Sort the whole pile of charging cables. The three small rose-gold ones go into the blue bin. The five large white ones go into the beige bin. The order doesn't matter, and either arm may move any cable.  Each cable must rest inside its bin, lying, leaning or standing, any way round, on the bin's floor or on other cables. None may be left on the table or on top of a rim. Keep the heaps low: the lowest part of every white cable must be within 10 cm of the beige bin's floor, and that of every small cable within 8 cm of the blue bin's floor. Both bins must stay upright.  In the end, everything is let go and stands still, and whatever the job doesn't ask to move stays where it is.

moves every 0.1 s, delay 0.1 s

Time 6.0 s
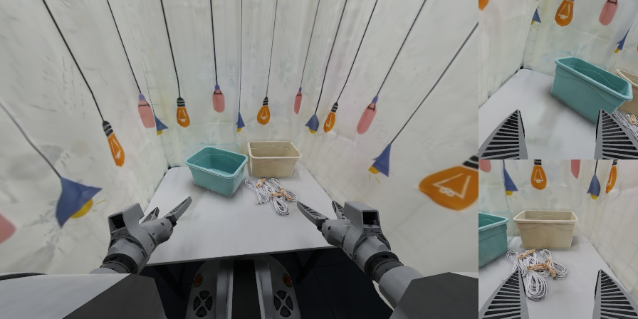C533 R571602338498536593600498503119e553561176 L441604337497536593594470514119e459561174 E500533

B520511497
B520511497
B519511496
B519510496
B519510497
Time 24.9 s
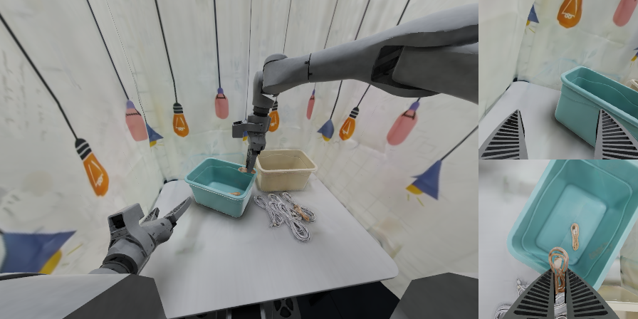C533 R508596373486599494489504599017e580507320 L441605334498536593594470514119e459563172 E500533

R460555505497505501490
R474566496497504501490
R483570492498503501490
R488571491
R489571490
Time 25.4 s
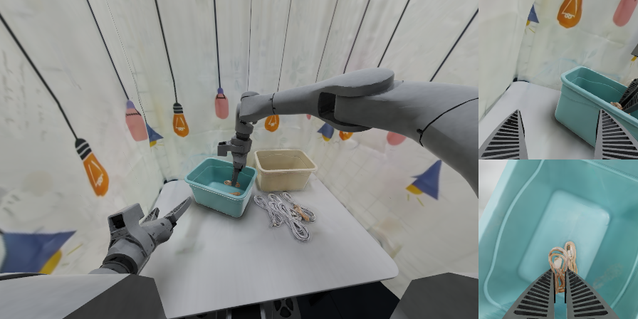C533 R493623375483598493497506600017e564525324 L441605334498536593594470514119e459563172 E500533

R491556492499499500515
R495542493499499499515
R498522497500499499513
R500510498
R502505500
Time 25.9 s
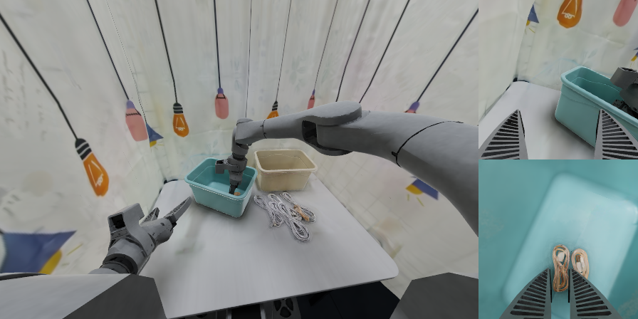C533 R489642373483598492497508600029e559538322 L441605334498536593594470514119e459563172 E500533

R502504500
R502504500
R501503500
R501502500
hold
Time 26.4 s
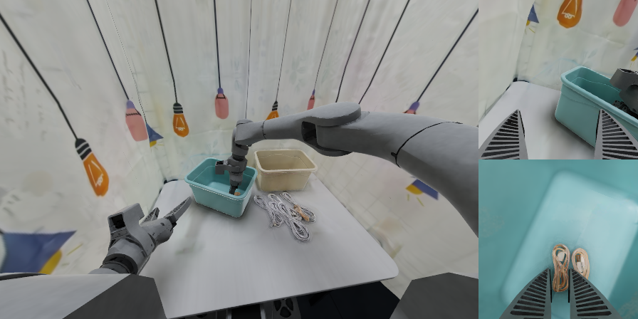C533 R490643373483598492496508600029e559538323 L441605334498536593594470514119e459563172 E500533

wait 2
R503485501
R505471502
R507450505500502500500
R507437505
R512433506500506500500
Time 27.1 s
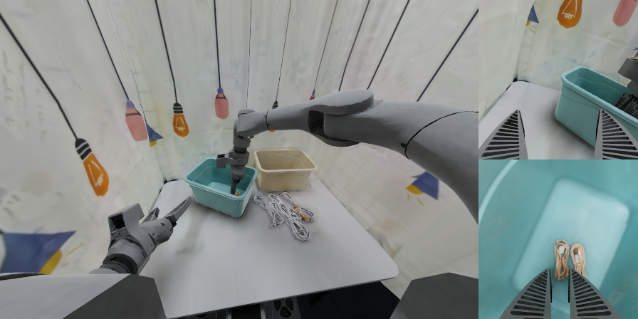C533 R492634373484598492496508600029e562532323 L441605334498536593594470514119e459563172 E500533

R516433504500511499500
R527439499499515498500
R536446495499516498500
R548460490499519497500
R555472486499521497500
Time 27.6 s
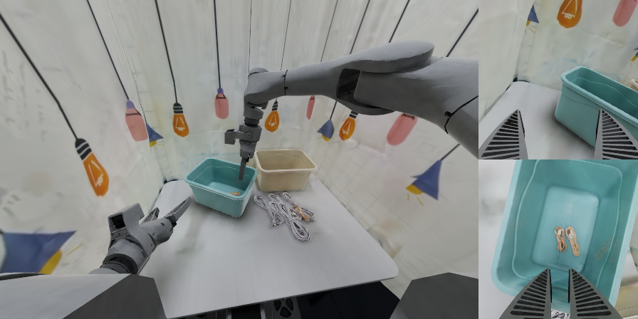C533 R506603372486599493519510598029e572513323 L441605334498536593594470514119e459563172 E500533

R560485482499522496500
R562493480499523496500
R564493483500523496505
R563490485501524496505e542467473
R565490484501525496500e543472469
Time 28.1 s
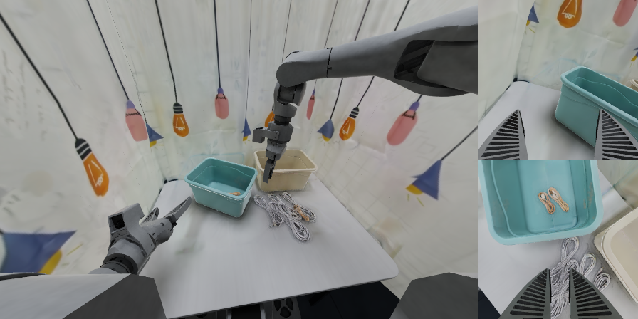C533 R535600362491599494555510583031e592503315 L441605334498536593594470514119e459563172 E500533

R562490486502524497500
R557497487503522498500
R553504486503521498500
R544520489502519499500e527491470
R535533492502517499500e522500477
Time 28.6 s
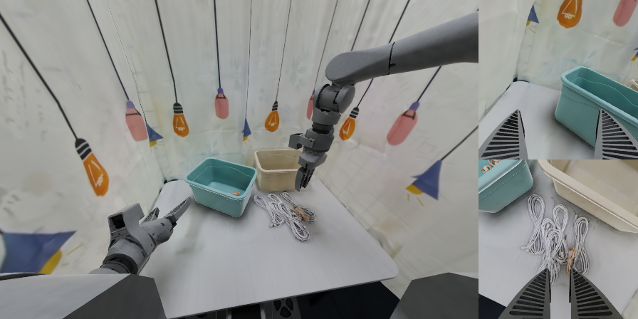C533 R567604352497600497584504554032e611496300 L441605334498536593594470514119e459563172 E500533

R519545496502514500505
R508553498502512500505
R500550496500507500500
R497541496499503501500
R498523497
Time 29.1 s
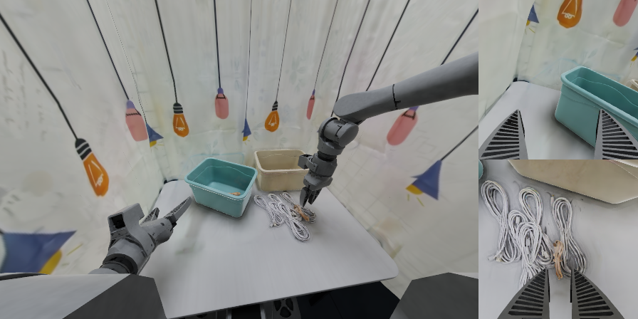C533 R576627351498600501593501536036e617501297 L441605334498536593594470514119e459563172 E500533

R498508498
hold
R498499501
R498499501
R498499500
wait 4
R498514501500498500500
R497528501500497500500
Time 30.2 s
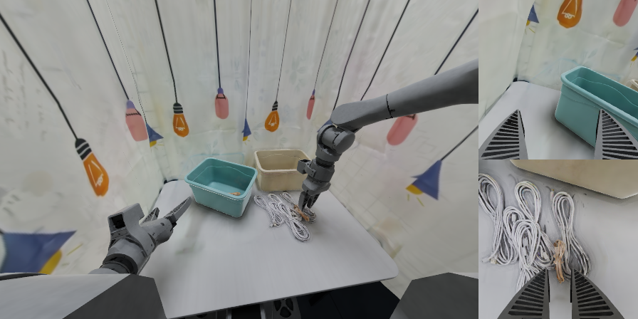C533 R576632351498600500593502536036e617505298 L441605334498536593594470514119e459563172 E500533

R499531499
R500526498
R500515499500500500464
R500506500500500500464
R499501499500500500484
